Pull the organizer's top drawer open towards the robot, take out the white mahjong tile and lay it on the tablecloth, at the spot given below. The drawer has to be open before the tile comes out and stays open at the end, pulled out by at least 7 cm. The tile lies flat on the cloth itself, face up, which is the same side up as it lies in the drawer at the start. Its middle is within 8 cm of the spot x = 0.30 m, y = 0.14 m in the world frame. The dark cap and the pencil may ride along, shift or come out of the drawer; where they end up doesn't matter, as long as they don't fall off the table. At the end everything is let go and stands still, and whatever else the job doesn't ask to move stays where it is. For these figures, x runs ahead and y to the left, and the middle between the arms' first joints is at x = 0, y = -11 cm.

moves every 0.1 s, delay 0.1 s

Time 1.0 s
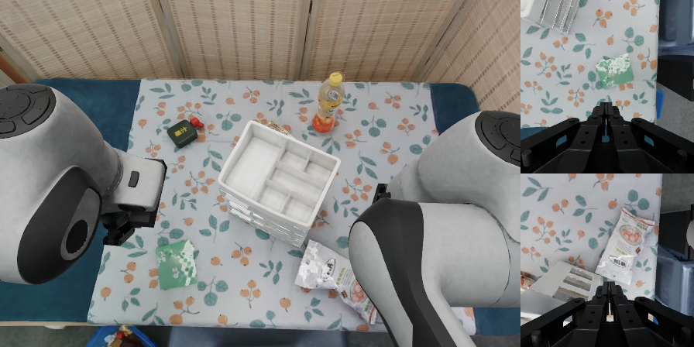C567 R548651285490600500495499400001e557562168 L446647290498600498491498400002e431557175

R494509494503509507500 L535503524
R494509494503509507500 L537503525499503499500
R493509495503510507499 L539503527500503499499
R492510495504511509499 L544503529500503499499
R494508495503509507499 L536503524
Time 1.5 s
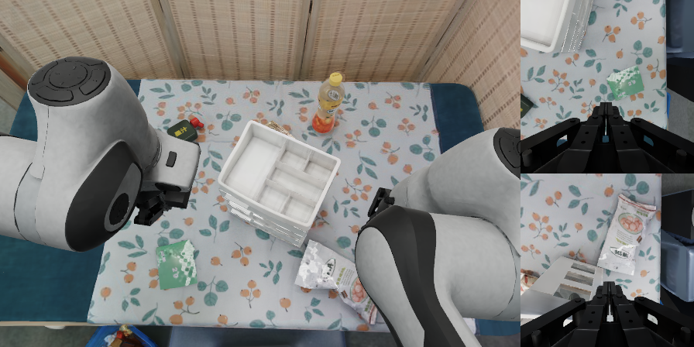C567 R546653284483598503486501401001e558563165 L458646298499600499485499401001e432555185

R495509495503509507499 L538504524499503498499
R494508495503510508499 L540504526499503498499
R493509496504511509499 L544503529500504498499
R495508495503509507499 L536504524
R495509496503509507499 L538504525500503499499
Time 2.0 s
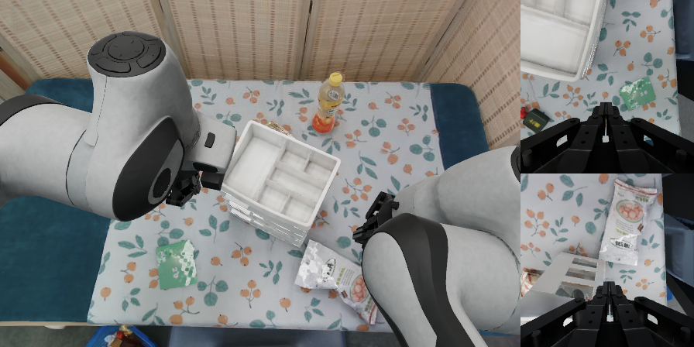C567 R545655284475597507477501403001e558564164 L470646305499600499479499402001e434554195

R494509496503510508499 L539504527500503499499
R493510498504511509499 L544503530500504499499
R495508497503509507499 L535503525
R494510498503510508499 L535509526500503500499
R493511500504512510499 L536513527500503501499
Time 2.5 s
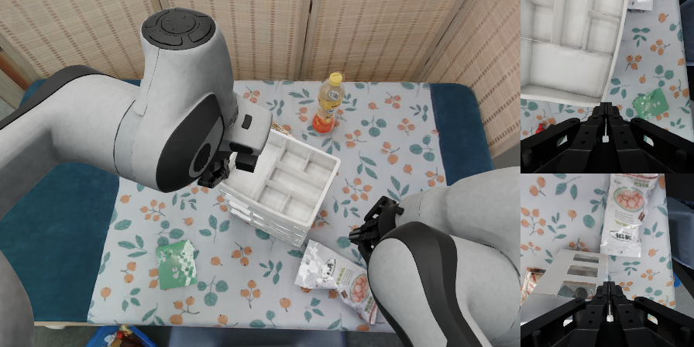C567 R543657284469594512468502405001e559565162 L483645312501600499473500404001e436554205

R494510499503510509499 L529513523
R493514502504510510499e503502496 L525522520
R492516505505510512499e507499502 L520530517
R492522514506508514499 L515537514
R494529520507504515499 L513540512
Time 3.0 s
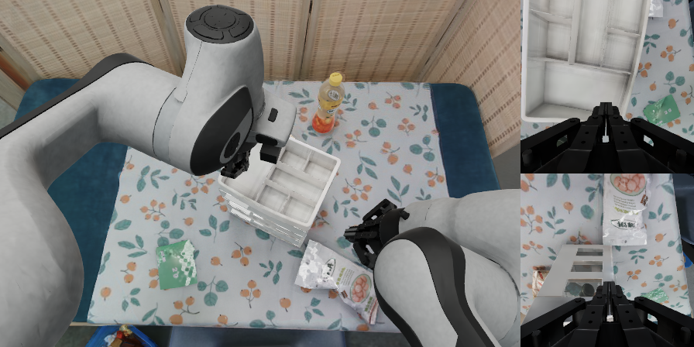C567 R542660287460589520457501410001e560565163 L491651318501600499470499405001e439556215

R497534527507501514499 L510539509
R500537532506500513499 L507537507
R501530524503499508499 L504527504
R503527525502499506499 L502523503
R504521527502499505499 L502521502
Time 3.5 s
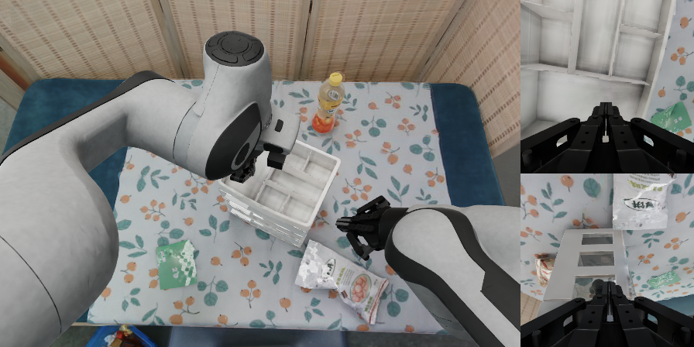C567 R540669294446579529454501411001e570560176 L493662320501600498470498405001e440558222

R503519528503499505499 L502520502
R503516521502499503499 L502517501
R504516519502500502499e494491541 L502516501
R503514516502500502499e492493536 L502515501
R502513515502500502499 L502515501
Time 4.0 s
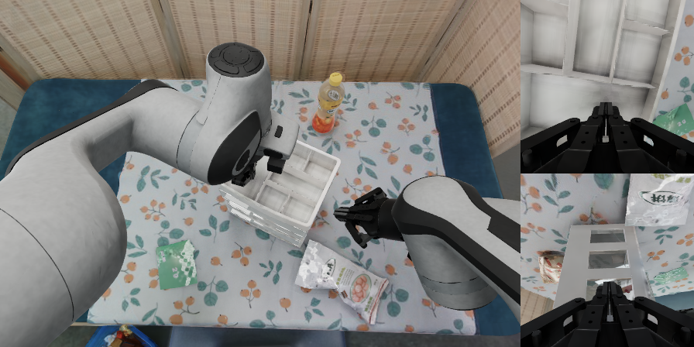C567 R541674301441574531454501411001e571556190 L493667320501600498470498405001e441558224

R501512514501499503499 L502514501
R500511513501499503499 L502514501
R500510512501498503499 L502513501
R500510511501498503499 L502513501
R499508510501499503499 L502513501
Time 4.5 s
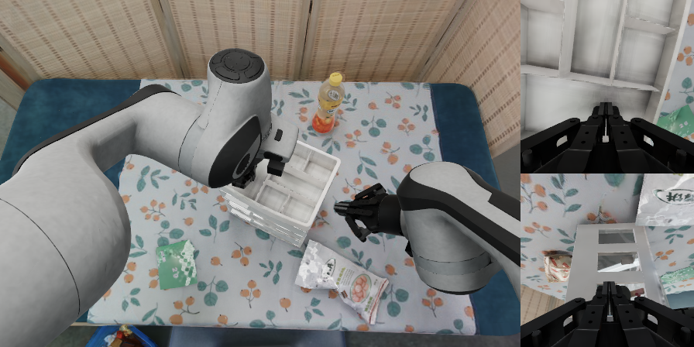C567 R542677305439572533453501412001e570555198 L493669320501600498470498405001e441559225

R498507508 L502513501
R498505505 L502513501
R497504503 L502513501
R497503503 L502513501
R497502502 L502513501
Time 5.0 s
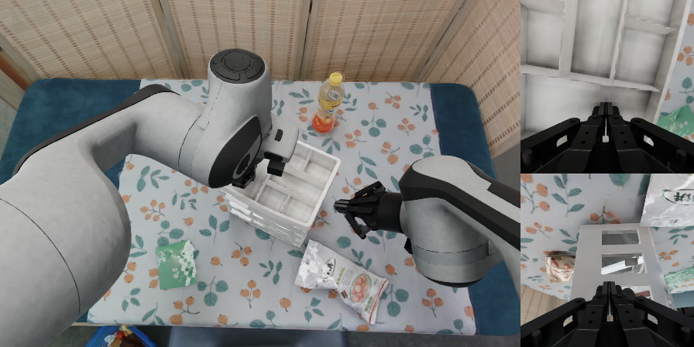C567 R542678306439572533453501412001e569555202 L493669320501600498470498405001e441559225

R498502502 L502513501
R499502501 L502513501
L502513501
L502513501
L502513501
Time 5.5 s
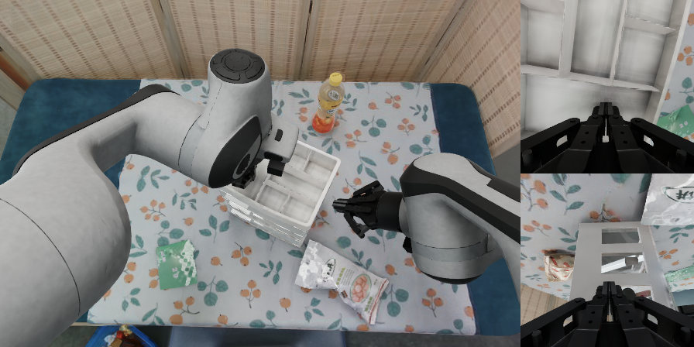C567 R542679307437571533454501411001e568555203 L493669320501600498470498405001e441559225

L502513501
L502513501
L502513501
R492500504 L502516501
R483501508 L502519501
R482502510 L502519501
R484503509 L502519501
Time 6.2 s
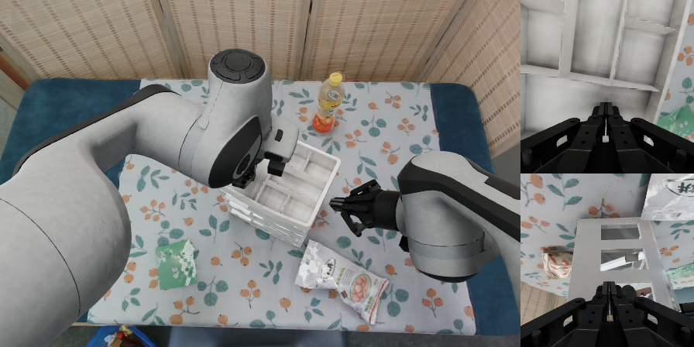C567 R539678308436569533454500411001e568555204 L493669320501600498470498405001e441559225

R489504509 L502519501
R492504508 L502519501
R493504508 L502519501
R493504507 L502519501
R492504504 L502519501
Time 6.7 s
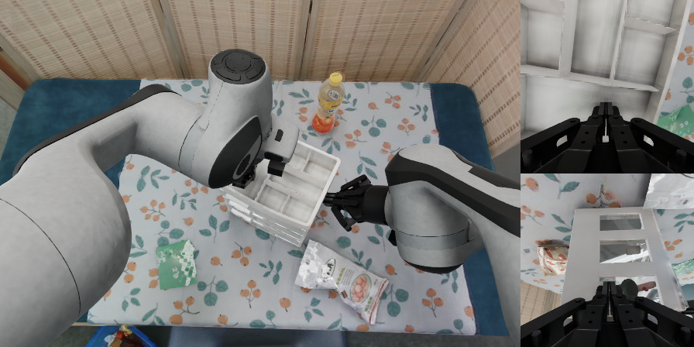C567 R535679311436569533454500411001e566554207 L493669320501600498470499405001e441559225

R491504502 L502519500
R488504495 L502519500
R484504489 L502519500
R481504483 L502519500
R478503477 L502519500
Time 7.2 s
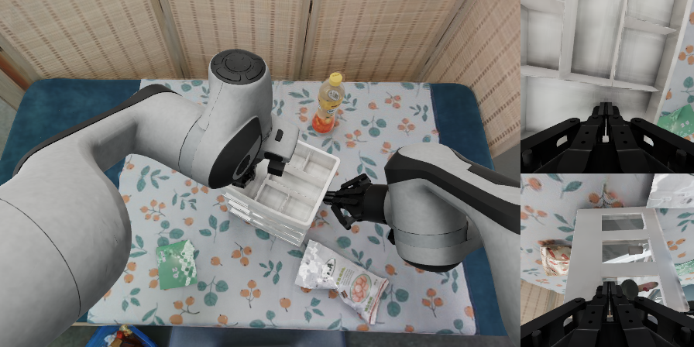C567 R535679311437569534453501412001e566554208 L493669321501600499470499405001e441559225

R476503472 L502519499
R475502470 L503519499
R475501469 L503519499
R475501468 L503519499
R475501468 L503519498
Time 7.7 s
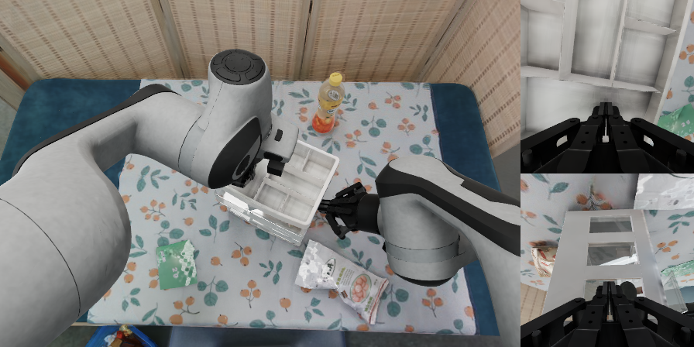C567 R532679306437570534453501412001e568555204 L493669321500600499470499405001e441559225

R475500468 L503519498
R485500474 L503519498
R495500481 L503519498
R511496480496500497499 L503519498
R526492477493500495499 L503519498
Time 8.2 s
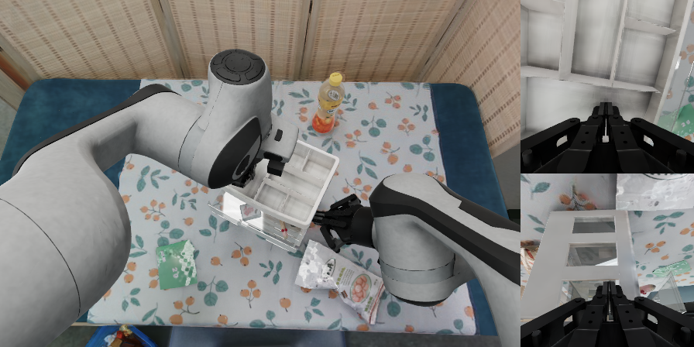C567 R529680300437570534454501411001e570555197 L493669321500600499470499405001e441559225

R528489478493501495499e497506456 L503519498
R521482473494502491499e490510438 L503519498
R512479467495503486499 L503519498
R496477461495503479499 L503519498
R485474457497504475499 L503519498
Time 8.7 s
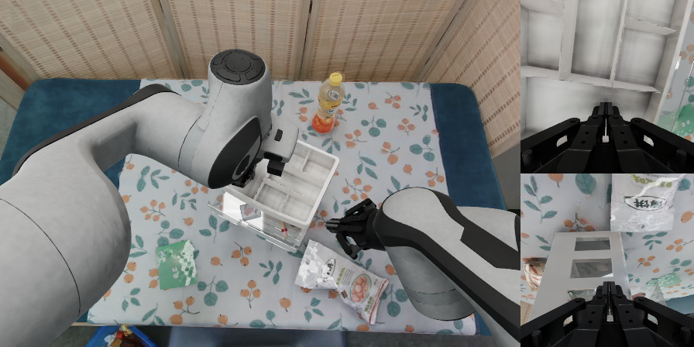C567 R536677294444579526455498411001e566557186 L493669321500600499470499405001e441559225

R481474455498504471499e335580387 L503519498
R484476453498506466499e324616382 L503519498
R485481456499508462499e345628387 L503519498
R487487459499510457499e371636395 L503519498
R487496475507513459499e402629410 L503519498
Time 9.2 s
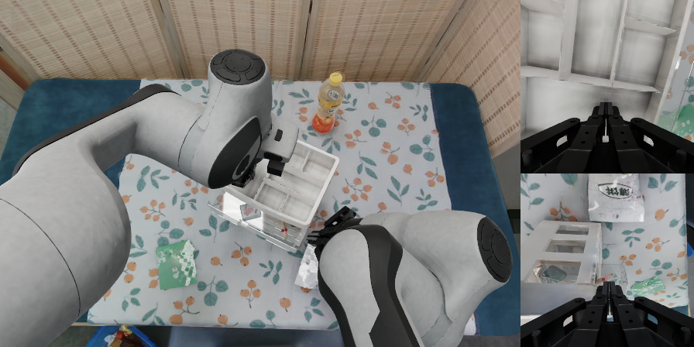C567 R523666284457588522461505408001e541568162 L493669321500600499470499405001e441559225

R489500493514514464499e433613429 L503519498
R495501507518514473499 L503519498
R501499515517511483499 L503519498
R505498520515509489499 L503519498
R505499521513508493499 L503519498
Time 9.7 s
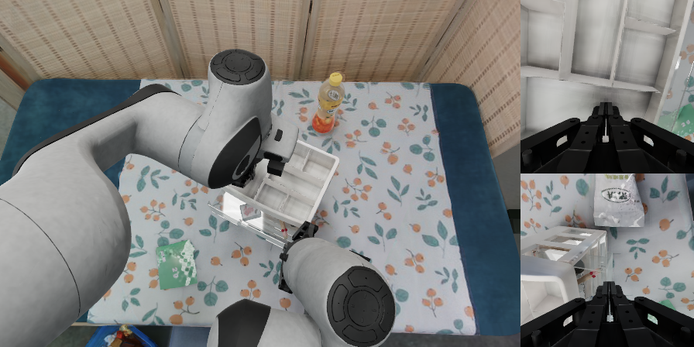C567 R513666281488593536462529412001e521595141 L493669321500600499470499405001e441559225

R504500519511507494499 L503519498
R505501517509507495499e485514501 L503519498
R505501515508506495499e484514502 L503519498
R507501515507507495499 L503519498
R508500516507507495499 L503519498
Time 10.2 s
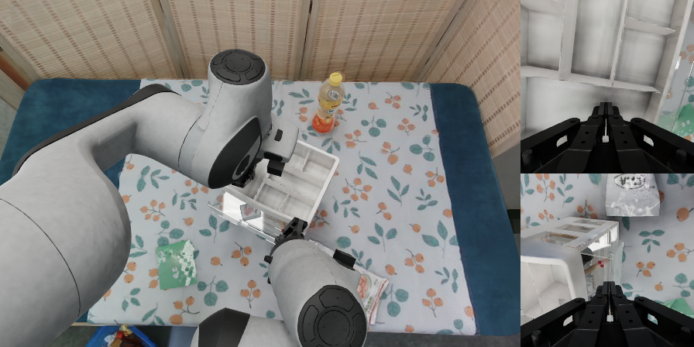C567 R509666285490589544462538416001e520598140 L493669321500600499470499405001e441559225

R509500516507507495499 L503519498
R510500515507507495499 L503519498
R512500513506507495499 L503519498
R514499511504507496499 L503519498
R515499509504507497499 L503519498
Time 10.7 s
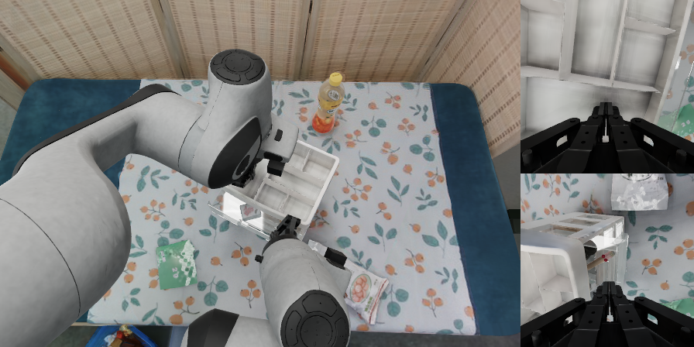C567 R507666287492588548463542417001e518600140 L493669321500600499470499405001e441559225

R515499509504507497499 L503519498
R515499509504507497499 L503519498
R515499509504507497499 L503519498
R514500507503506497499 L503519498
R511500504502504497499 L503519498
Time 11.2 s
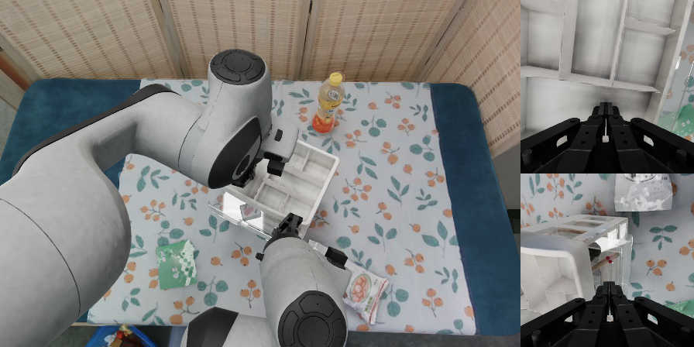C567 R508666288495587550460544419001e516600141 L493669321500600499470499405001e441559225

R507499502 L503519498
R503498500 L503519498
R502498499 L503519498
R501499499 L503519498
R501500498 L503519498
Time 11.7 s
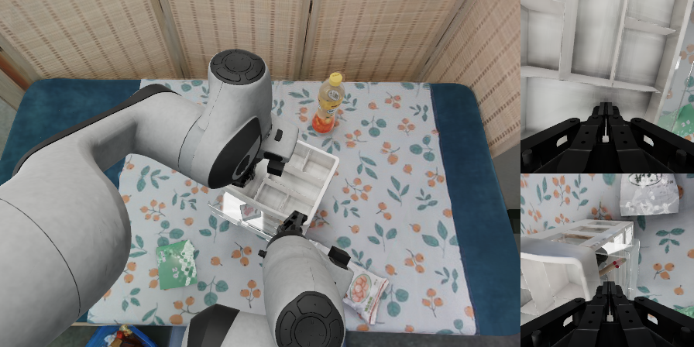C567 R510666290498586552459546421001e515602141 L493669321500600499470499405001e441559225

R501501498 L503519498
R500501497 L503519498
R501501497 L503519498
R500501497 L503519498
R500501498 L503519498
R500501498 L503519498
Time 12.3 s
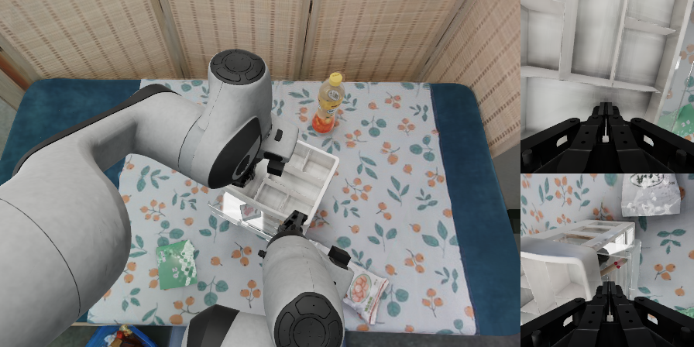C567 R510666290498586552459547422001e515602141 L493669321500600499470499405001e441559225

R499501498 L503519498
R499501498 L503519498
R499501498 L503519498
L503519498
L503519498
